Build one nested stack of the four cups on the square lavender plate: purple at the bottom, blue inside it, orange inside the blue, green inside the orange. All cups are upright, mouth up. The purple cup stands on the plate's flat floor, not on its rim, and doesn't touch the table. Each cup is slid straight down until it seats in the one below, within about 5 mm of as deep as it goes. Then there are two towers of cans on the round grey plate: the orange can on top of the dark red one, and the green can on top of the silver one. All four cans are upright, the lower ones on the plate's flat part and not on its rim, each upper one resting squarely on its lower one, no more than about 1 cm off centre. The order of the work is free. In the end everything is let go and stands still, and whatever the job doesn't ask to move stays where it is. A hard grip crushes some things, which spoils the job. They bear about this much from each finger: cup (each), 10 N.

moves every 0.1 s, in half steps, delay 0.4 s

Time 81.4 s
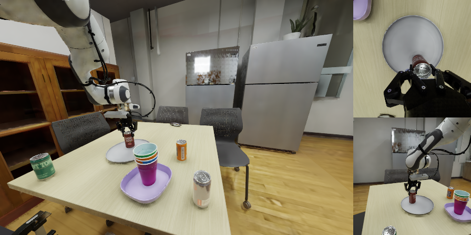C515 R424576423501600500402501520059e432452319

R499504496
R499504496
R499504496
R499504496498502501528
R499502496498502501528
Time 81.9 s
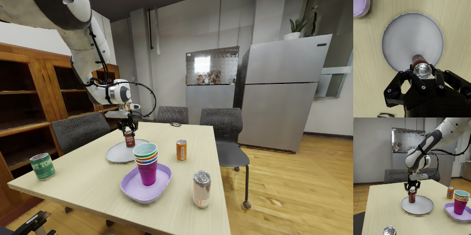C515 R424576424500600500402500519059e432453320

R499500496498500501528
R499494498500500500520
R500462500500500500511
R500434503
R511400487
R521372472
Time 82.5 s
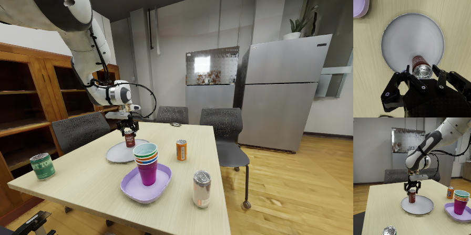C515 R424577423500600499402500520081e432453320

R538378447
R551396425
R558420407
R563442397
R561454393
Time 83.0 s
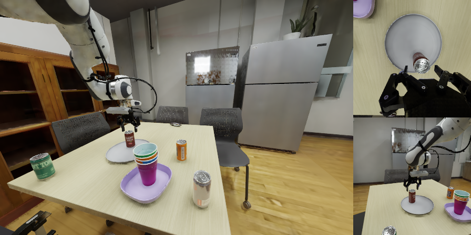C515 R426568425500600501402500520087e433449318

R560458396
R558462400
R559464402
R558468403
R559468402
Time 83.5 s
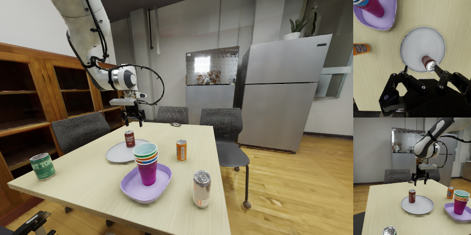C515 R439558414500600498402500520087e437437309

R560470403
R560470406
R562470405
R563470407
R563470407
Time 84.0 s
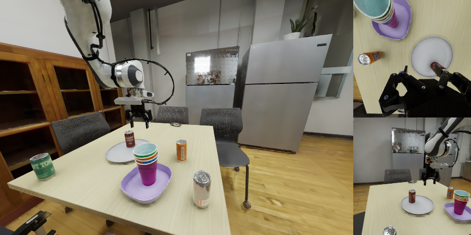C515 R452556401499600497402500520087e441429301

R561470408505500496500
R561472408505500496500
R560472409505498496500
R561472411506498498500
R561472411506498498500
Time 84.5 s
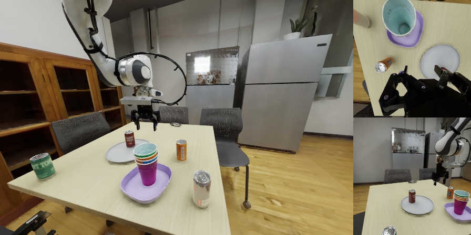C515 R465554387498600497402499520087e444423293

R561472411506500498500
R561472411505500496500
R559472412506500495500
R559474415506498495500
R559474415506498495500
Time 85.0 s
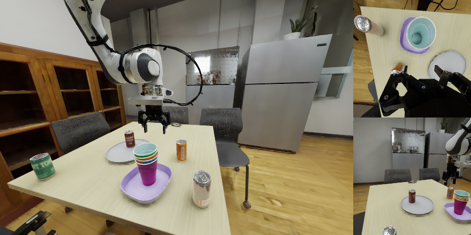C515 R478553374498600497402499520087e446418285

R559474415505498496500
R559474415505500496500
R560476416505500496500
R558480417505500496500
R558482417505500496500
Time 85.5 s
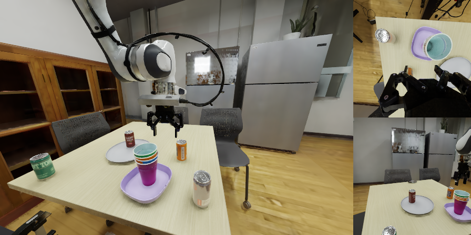C515 R492551360498600497402499520087e447415279

R557486419505498496500
R558492420506498495500
R556494421506498495500
R553508424506500495500
R549518429504500495500
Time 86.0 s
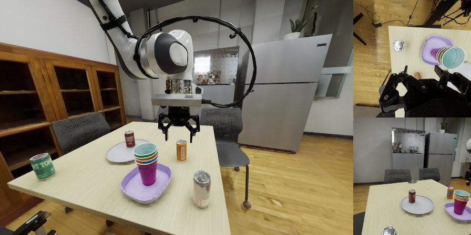C515 R505550347498600497402498520087e449414274

R545526437504500495500
R530524456
R517532473
R507536485
R501538492
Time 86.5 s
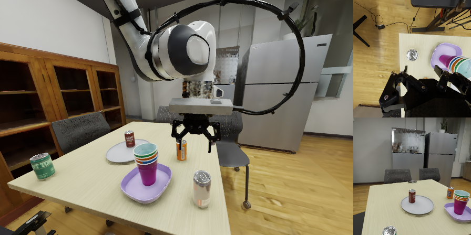C515 R517553333498600498402499520087e452414271

R501536494
R502528493
R502522493
R502516493
R504512495
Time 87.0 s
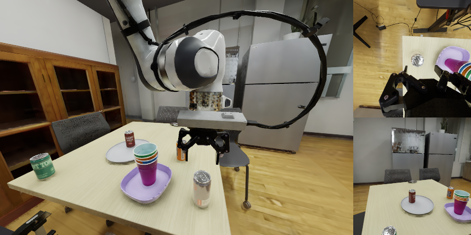C515 R521559329498600498402499520087e456416272

R504512495
R504510495
R502506496
hold
R502496499
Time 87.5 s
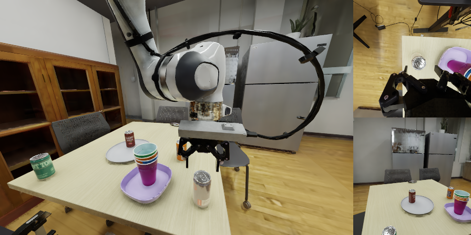C515 R521565328498600498402499520087e458418275

R502492499
R502492499
R500492497
R496494495
R495494496
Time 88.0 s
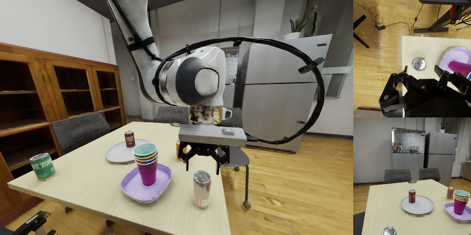C515 R521567328498600498402499520087e460419275

R493492498
R493492498
R494492499
R497494500
hold
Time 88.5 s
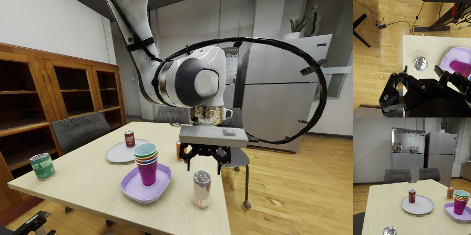C515 R522567328500600499402500520087e460419275

hold
hold
hold
hold
hold
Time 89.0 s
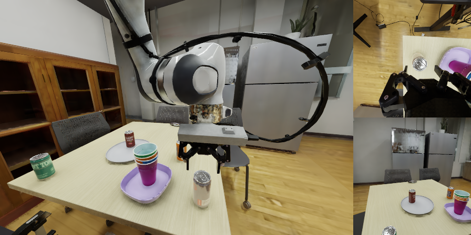C515 R522565327500600500402500520087e459418274

hold
R503520500
R503534500
R506546501
R507550502
R511548504
R512540506
R510534507
R512530509
R512530509
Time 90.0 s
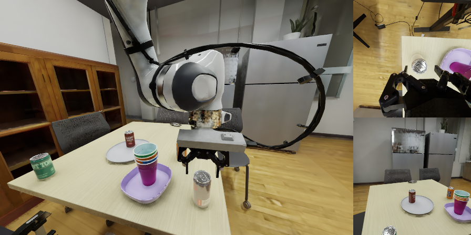C515 R521570326500600499402500520087e460420276

R512530509
R512526509
R513520511
R513516511
R513512511
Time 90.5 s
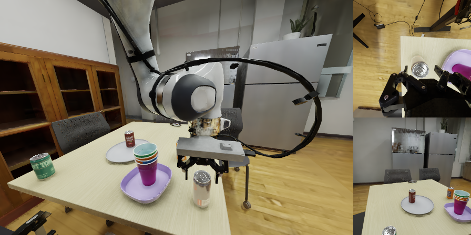C515 R520574326500600499402500520087e463422278

R513510511
R513510511
R512510509
R509510506
R504506502
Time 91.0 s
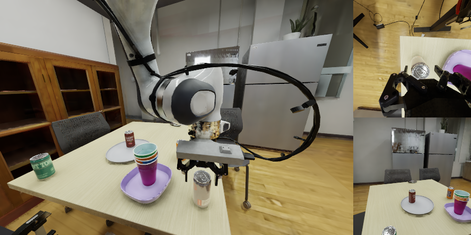C515 R520576326500600499402500520087e464423278

hold
hold
hold
R499496498
R499496498
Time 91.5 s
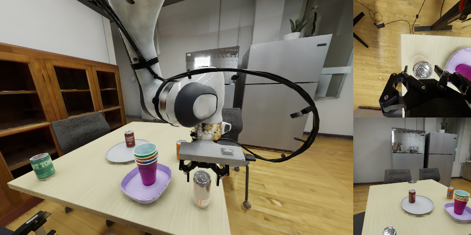C515 R522577327500600499402500520087e465424280

R499496498
R499496498
R499496498
R499496498
R499496498
R499496498
R499496498
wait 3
R496500498
R496500498
R496500498
R496500498500500500460
R496500498500500500460
R496500498500500500460
R499500498500500500460
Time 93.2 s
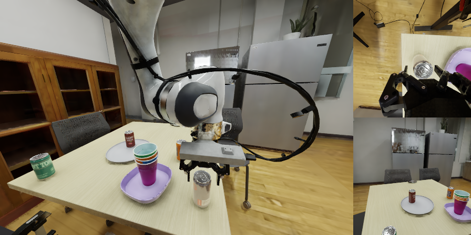C515 R522577327500600500402500520087e465424279

R500500500500500500460
R501500502500500500460
R501500502500500500460
R501500502500500500460
hold
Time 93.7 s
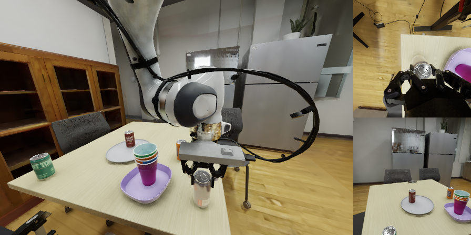C515 R522577327500600499402500520059e465424279

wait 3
R501470502
R500442503
R495402506
R485368506
R471348514
R455340520
R432348533
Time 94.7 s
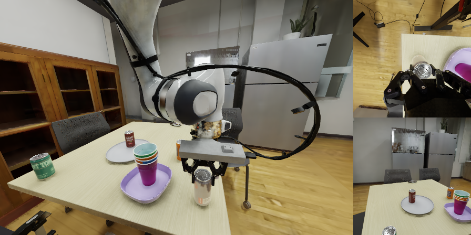C515 R522574328500600500402500520059e463422278

R418360543
R402382555
R395400563
R401428561
R412448555
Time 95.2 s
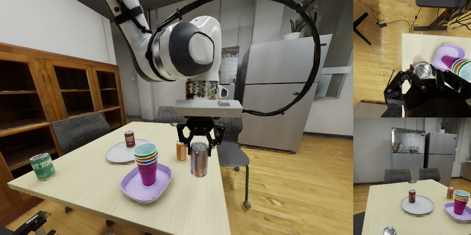C515 R518549333500600501402500518059e450413269

R421462551
R448476531496504501490
R450480534496504501490
R447482539497506500490
R436480552497506500490
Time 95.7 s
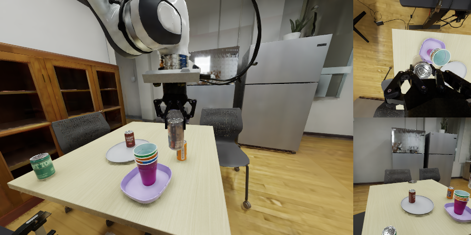C515 R500534346500600501402500517059e439408263

R449482545497506500490
R447482549497506500490
R445486553497506500490
R437488559497506500490
R451492548496504501490
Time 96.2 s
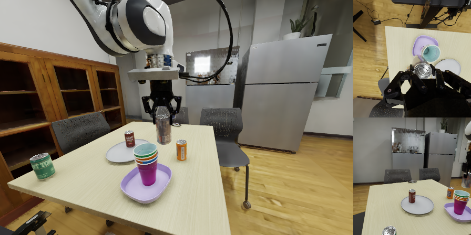C515 R489532353500600501402499517059e436408263

R449498552496504501490
R448502558496504501490
R441506565494506499490
R454506556494506499490
R454510559494504499490
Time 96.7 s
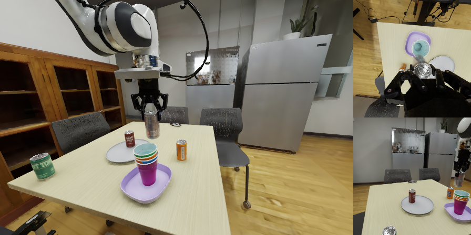C515 R477530361500600502402499517059e434408265

R452512560494504499490
R445516568495504496490
R459512555495504496490
R457518559495504496490
R456522562495504496490
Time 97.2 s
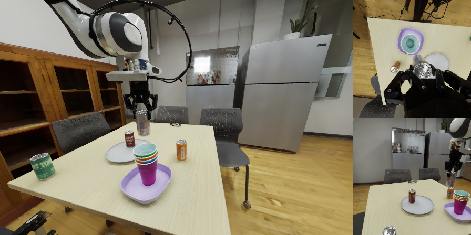C515 R465531369499600502402498518059e434409268

R448528568495504496490
R463524557495504496490
R459530560496504495490
R459536562496504495490
R451544568498504497490
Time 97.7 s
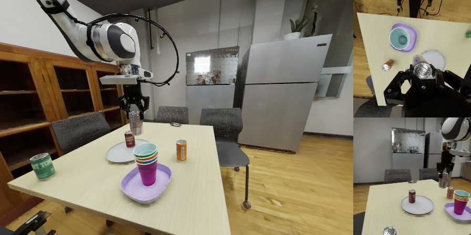C515 R455534378498600501402498518059e435411274

R462538560
R463548562
R466558562501504494490
R461568566501504494490
R470556557501504494490
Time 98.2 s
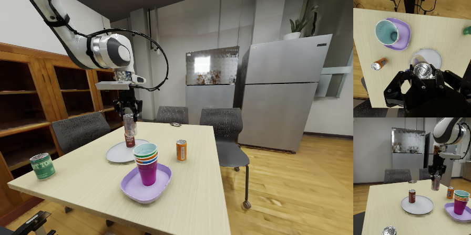C515 R444539385498600500402498518059e435415282

R474566552501504494490
R480576550501504494490
R481588549501504494490
R489572543501504494490
R497578537501504494490
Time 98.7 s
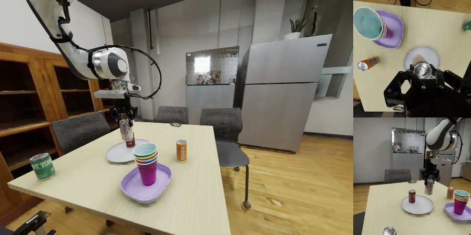C515 R436548392498600499402498518059e436420291

R504574532501504494490
R507574530501504494490
R507568527502504493490
R506562525502504493490
R507546522502504493490
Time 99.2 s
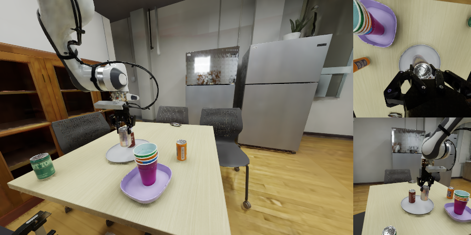C515 R431560395497600499402497518059e437426299

R507538522501504492490
R508532521501504492490
R510532520501502492490
R509532518501502494490
R510534517501502494490
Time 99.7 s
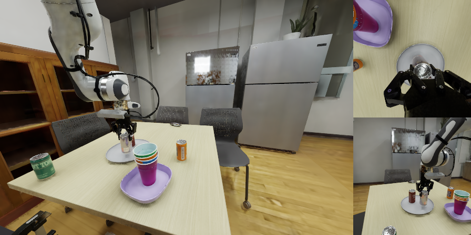C515 R431569397497600499402497518059e438431304

R510534517501502494490
R510530517502502493490
R510524517502502493490
R510520517502502493490
R509516516501502492490
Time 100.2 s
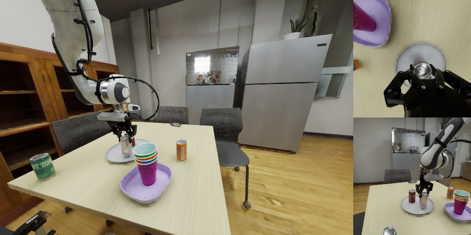C515 R430573397497600499402497518059e438433306

R509514516501502492490
R509514516500502493490
R505512514
R504510509
R504506505
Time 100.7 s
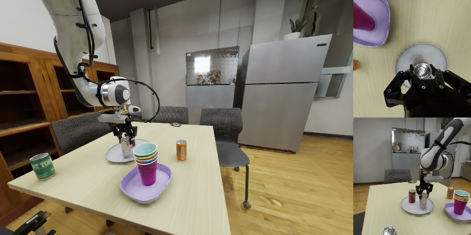C515 R431574397497600499402497518059e438435307

hold
R502502496
R501502494
R501502494
R501502494
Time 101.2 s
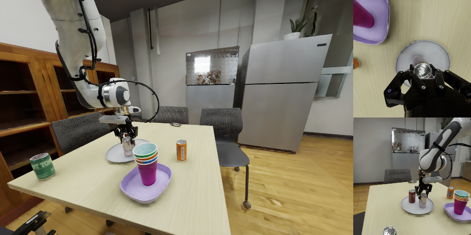C515 R431576400500600500402500519059e437436309

R501502494
R501502494
R501502494
R501502494
R501502494
R501502494
R501502494
R501502494
R501502494
R499502496
R499502496
R499502496
R499500496500500500528
R499500496500500500528
R499498496500500500528
R500492503503500500520
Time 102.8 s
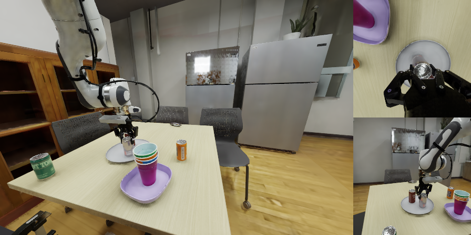C515 R432576400500600499402500519059e437436309

R499464508504500499511
R500440510
R510406507
R521376505
R545384497
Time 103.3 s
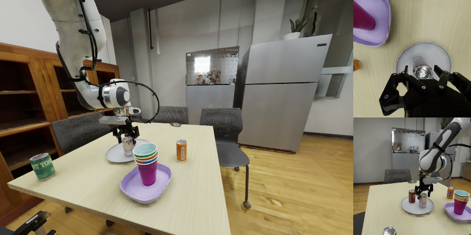C515 R432577398500600498402501519086e437436308

R564404490504500505500
R571432482505498506500
R577456480503498508500
R577470480505498506500
R573474484505498506500
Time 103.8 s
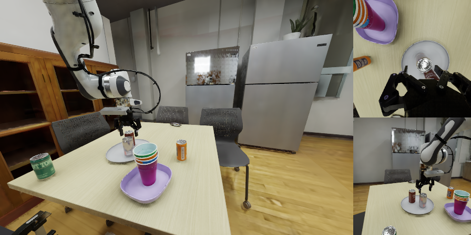C515 R437565399503600498402503520087e437431304

R574474485505498506500
R577472486505498506500
R577472486505498504500
R581470488505498504500
R580470491505498504500
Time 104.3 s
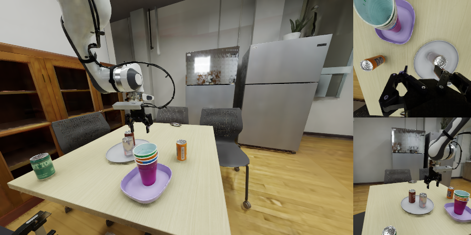C515 R454560395502600497402502521087e443428299

R578470495505498504500
R582470497505496504500
R583470498506496505500
R582470500506498505500
R586472502506498505500
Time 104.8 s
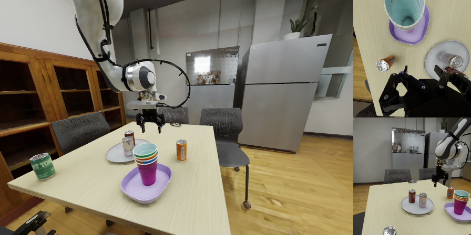C515 R471559391502600497402502521087e448428297

R587476503505498504500
R584478506505498504500
R586488509506498505500
R583498511506498505500
R579504514508496504500
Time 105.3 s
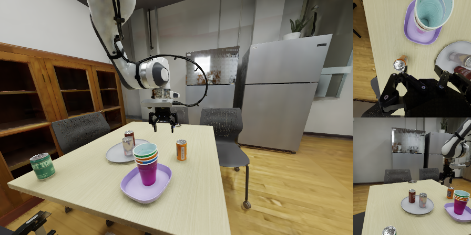C515 R486557387501600497402502521087e452428295

R557504517508496504500
R534516522508498504500
R517524527508498504500
R509528528508498504500
R507528530508498504500
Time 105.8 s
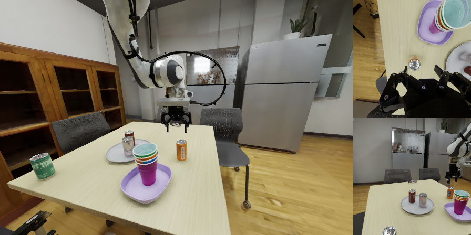C515 R504556383502600496402502521087e458430294

R510522530510498503500
R513516531511498502500
R514514532512498499500
R514512532512498499500
R514512532512498499500
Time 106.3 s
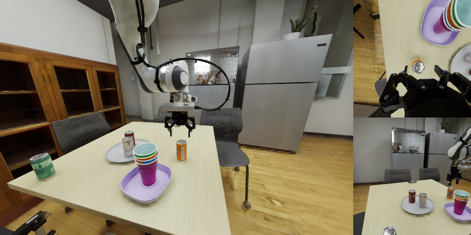C515 R507562382500600495402501521087e461433296

R512508533512498499500
R511504532512498499500
R511498532512496499500
R511494532512496499500
R511492532512498499500
